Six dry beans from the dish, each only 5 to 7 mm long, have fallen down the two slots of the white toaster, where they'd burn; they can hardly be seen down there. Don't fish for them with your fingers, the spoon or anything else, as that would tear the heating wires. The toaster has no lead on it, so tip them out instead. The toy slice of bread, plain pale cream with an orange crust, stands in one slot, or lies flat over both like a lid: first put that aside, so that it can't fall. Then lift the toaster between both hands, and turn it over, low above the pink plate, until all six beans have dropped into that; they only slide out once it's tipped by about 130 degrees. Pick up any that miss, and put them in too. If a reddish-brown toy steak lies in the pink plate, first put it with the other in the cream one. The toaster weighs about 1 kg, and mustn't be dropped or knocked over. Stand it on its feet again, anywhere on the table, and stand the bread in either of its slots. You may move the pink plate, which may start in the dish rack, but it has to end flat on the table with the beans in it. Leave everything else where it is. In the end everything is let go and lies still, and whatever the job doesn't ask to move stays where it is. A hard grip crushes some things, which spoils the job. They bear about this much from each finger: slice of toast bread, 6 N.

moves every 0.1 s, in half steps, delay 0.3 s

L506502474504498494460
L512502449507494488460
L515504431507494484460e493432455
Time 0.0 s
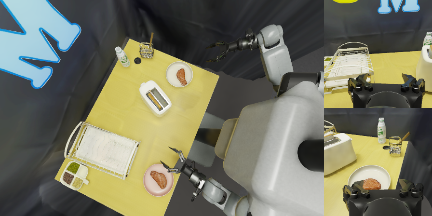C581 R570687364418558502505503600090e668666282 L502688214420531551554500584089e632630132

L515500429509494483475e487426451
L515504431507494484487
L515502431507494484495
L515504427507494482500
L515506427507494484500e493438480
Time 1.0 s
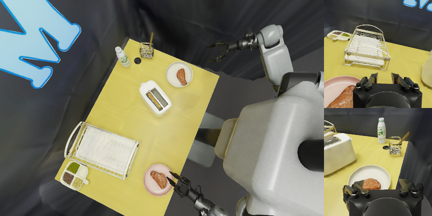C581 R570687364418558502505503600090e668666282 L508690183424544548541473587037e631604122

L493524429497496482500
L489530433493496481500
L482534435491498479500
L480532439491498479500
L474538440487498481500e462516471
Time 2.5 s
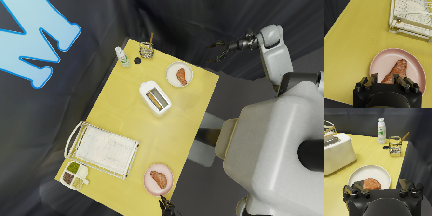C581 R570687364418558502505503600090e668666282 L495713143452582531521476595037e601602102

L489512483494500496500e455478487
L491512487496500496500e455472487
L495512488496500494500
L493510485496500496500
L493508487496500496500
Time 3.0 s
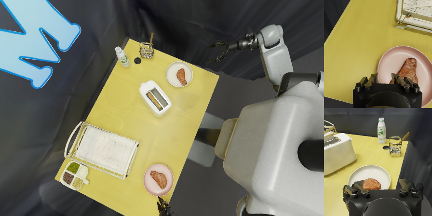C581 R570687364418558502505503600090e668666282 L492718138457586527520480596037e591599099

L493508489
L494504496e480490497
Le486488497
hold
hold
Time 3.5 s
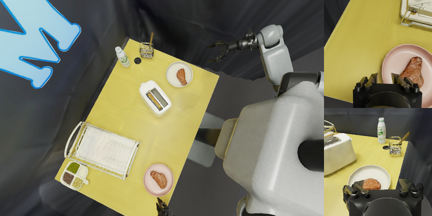C581 R570687364418558502505503600090e668666282 L491720136460588525519481596037e586598098

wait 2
L492522503
L487540507
L491544507
L498526502
L498520502
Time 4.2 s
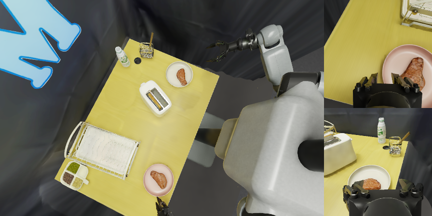C581 R570687364418558502505503600090e668666282 L490722136460588525519482596037e582597097

L494522504
L496522506
L498520502
L498518502e476500498
L496516502e476500498
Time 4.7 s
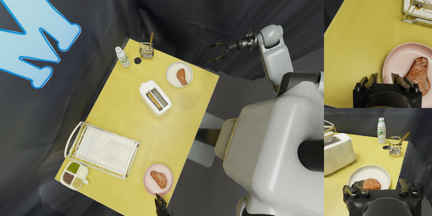C581 R570687364418558502505503600090e668666282 L488729138460588525519482596037e576600096

L500516502
L500516500
L500510500
hold
hold
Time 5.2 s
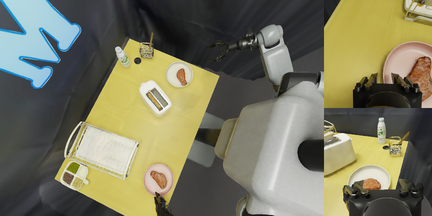C581 R570687364418558502505503600090e668666282 L487733138460588525519482596037e571601096

hold
hold
L500500500498500500463
L500500500498500500463
L500498504500502500474
L500500502500502498494
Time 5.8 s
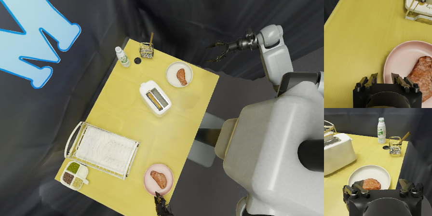C581 R570687364418558502505503600090e668666282 L487734138460588524519482597031e570601096

hold
hold
hold
L500486500
L500474500
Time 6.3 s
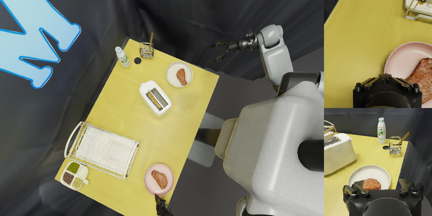C581 R570687364418558502505503600090e668666282 L487734138461589524520482596003e570601096

L500458502
L500448504
L498464504
L498486506
hold
hold
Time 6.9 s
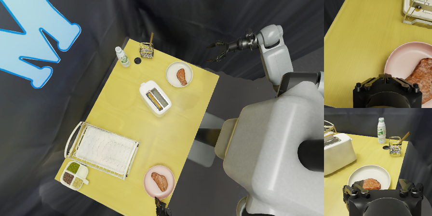C581 R570687364418558502505503600090e668666282 L487726138461589524519482597003e576599096

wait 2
L510498523501496508497
L521498544501494514497
L534498566503492516497
L531494574503492518497
L529496570505494516497
L529496570505496514497
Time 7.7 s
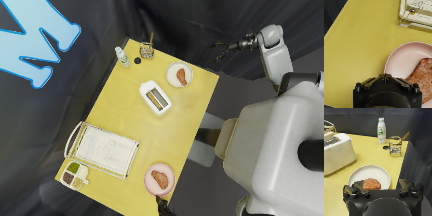C581 R570687364418558502505503600090e668666282 L489725143454586522517484597003e580599097

L529496570503494516497
L527496568503496514497
L527498570503500508497
L523498572502502506497e504536504
L521496570e504538506
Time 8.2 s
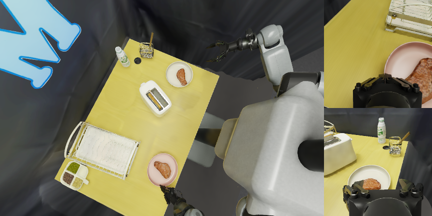C581 R570687364418558502505503600090e668666282 L496724158440578520514485598003e586603098

L517496571502504502497
L517498573500508500497
L515498571500510498497
L513498569500512494497
L513500573499516492497
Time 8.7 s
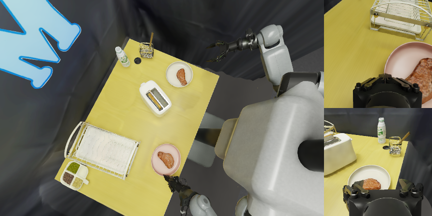C581 R570687364418558502505503600090e668666282 L501724174438575522517486598003e585611099

L509498571498516494497
L507498571499516490497
L509500573499518486497
L503494570499518490497e469550516
L505496569499518490497e469556520
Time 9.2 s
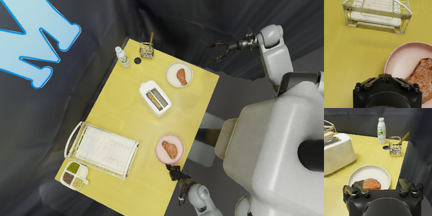C581 R570687364418558502505503600090e668666282 L505725191446580527527486595003e576620100

L507500575499518486497
L503498566499516488497
L498506556499514492497e446542522
L501516542498512494497e442528520
L500520532496510494497
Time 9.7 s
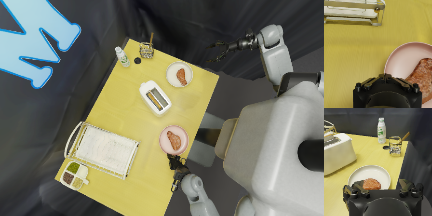C581 R570687364418558502505503600090e668666282 L508725208461586533540484590003e567633104

L502516524498506494497
L499516514e464500506
L500518504e456484499
L500520498
L500516500
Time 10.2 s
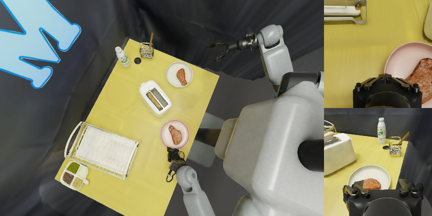C581 R570687364418558502505503600090e668666282 L509728218469588535546482587003e559641109

L498516500e480496503
L498516502e476494502
L500514498
L500508500
hold
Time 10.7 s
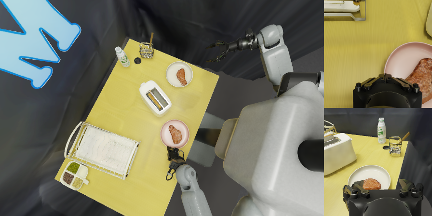C581 R570687364418558502505503600090e668666282 L509732218469589535547482587003e553639109

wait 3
R495494492504494498500 L498500498500500500533
R489488481508486495500 L500500498500500500533
R489490481506486494500e542462525 L498500498498500500527
R487490481506486494500e552452530 L500500498498500500509e480488499
R492494475509484493500 Le478486499
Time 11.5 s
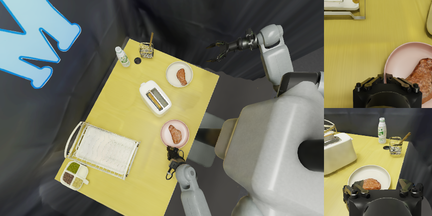C581 R570686363419558501502502600090e669665283 L509734218470588535547482586017e551639109

R488488473511482493500
R488486475511482493500e540450537
R486486477511482493500e547440543 L502488498
R490492473509482491500 L504478494
R488490473509482493500 L504472494e479464489
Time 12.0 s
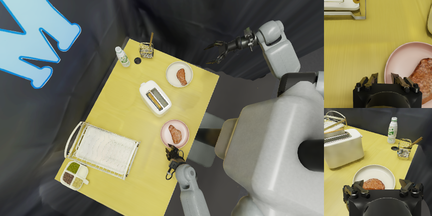C581 R567683358421562495490495599090e677657289 L509734218469589535547482587035e549637109

R486488475508482495500e525452540 L504474494e479466491
R488488477508484495500e529444540 L507474492500504502500
R494494478509486493500 L507474490500506502500
R491492481508486495500 L509472489500506504500
R489490485508488495500e512464533 L509472489500506504500
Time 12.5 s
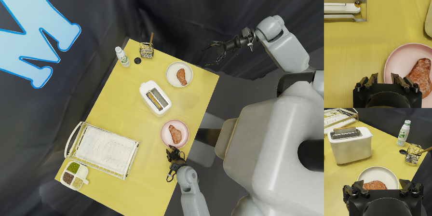C581 R563679353425566490476488596090e684647298 L510729216470589534547483586035e546632107

R489490483506488494500e514458535 L513472489498506502500
R493492483506488494500 L507476490498506502500
R491490483508486495500 L507484488498510504500
R489486481510484495500 L509492485497514508500
R486484477510482495500e503460542 L513494481497516508500
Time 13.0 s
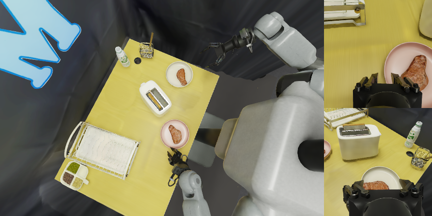C581 R561677349430570486466484593090e687638305 L512722214469588535552485584035e543622105

R486484477510482495500e503456544 L517494481498516506500
R488488477511482493500 L513496481496514506500
R488486475511482493500 L513500481496514506500
R486486475508482495500 L511502483495516508500
R486486477508484495500 L511502481495516508500
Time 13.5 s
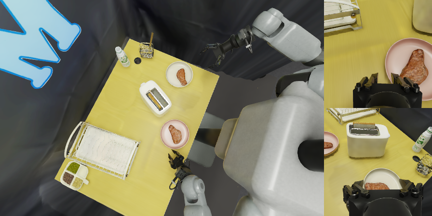C581 R558674344435574483453479586090e688631314 L514720210468587537563491577035e539612103

R486488477510484495500e493458544 L511500485498512504500
R486488473510482495500e491452545 L509500487498510502500
R488492471509482493500 L507500488498510504500
R486490473509482493500 L509502489498510504500
R491492481506488496500 L509502491
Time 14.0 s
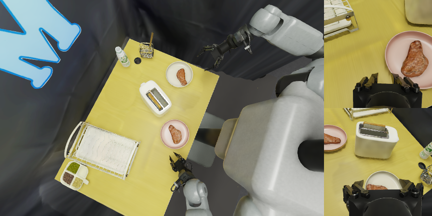C581 R555671338441578480441475577090e685625323 L516720206468586539573497568035e536605103

R491496481506488496500 L505500492500502502500
R490498477506486494500e486468533 L502500494500502502500
R486496471508484495500e479462541 L505502492498504502500
R488496471508484495500 L503500492
R490498473506486494500 L505500492498504500500
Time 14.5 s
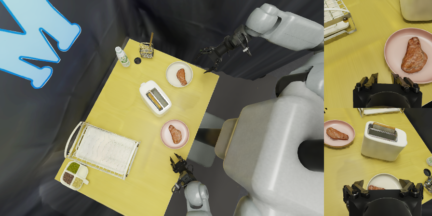C581 R552669333447582478431474568090e682620331 L517720205467586540577500564035e535602104

R490500475506488494500 L504500496
R490500473506486496500 L502500496
R490502469506484496500 L502502496
R490504467506486494500e469470536
R488504467506486494500e465468540
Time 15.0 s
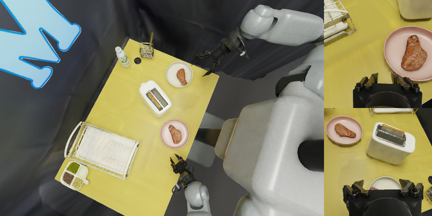C581 R549669327453585477423473558090e676613340 L517720204467586540579501561035e534601104

R492502477504488496500
R493504480502490496500
R492504475504490496500
R490508469504488494500
R490508467504488494500
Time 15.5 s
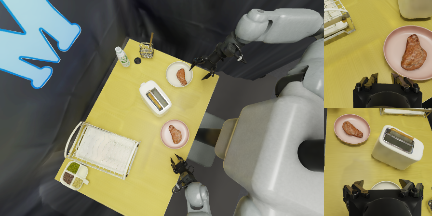C581 R547669321458588477417473548090e670608347 L518720204468586540579501561035e534600104

R490508467504488496500
R492508467504488496500
R496508474502490496500
R494510476502490496500
R494512474502490496500
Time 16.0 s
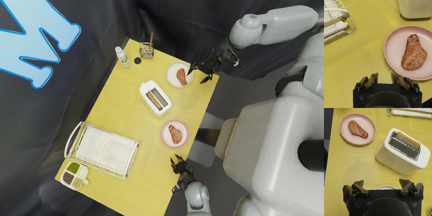C581 R544671315463590477412474540090e662605353 L518720204468586540579501561035e534600104

R494514470502490496500
R494514468502490496500
R494514468502490494500
R494512470502490494500
R492512469502490496500
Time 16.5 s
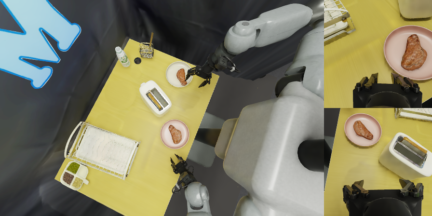C581 R543673309467591476409476533090e654601358 L518720204468586540579501561035e534600104

R494512478502492496500
R496514478500492496500
R494514476500492496500
R496516474502492496500
R496518474502492496500
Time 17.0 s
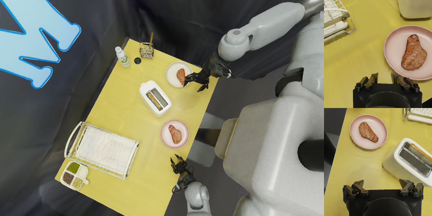C581 R541675302472593475406478526090e643597363 L518720204468586540579501561035e534600104

R496518472500492496500
R496518472500492496500
R494516474502492496500
R496514476502494496500
R496516476500494496500
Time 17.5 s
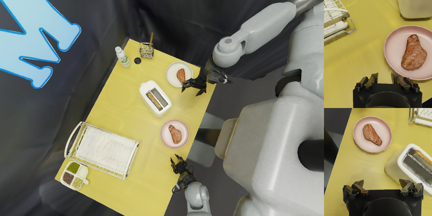C581 R539679296476594475404480520090e633594366 L518720204468586540579501561035e534600104

R496518476500494496500
R496520476500494496500
R498520474500494496500
R498520474500494496500
R496520474500494498500e450478501
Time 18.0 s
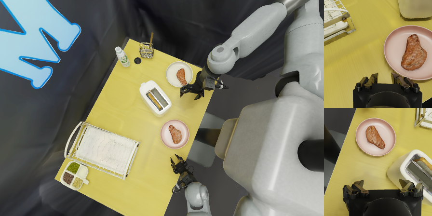C581 R537682290479594474403483514090e623592367 L518720204468586540579501561035e534600104

R496520476500494498500e448476498
R497514482502494496500
R493514481502494498500
R494518478502496498500
R496520476500496496500
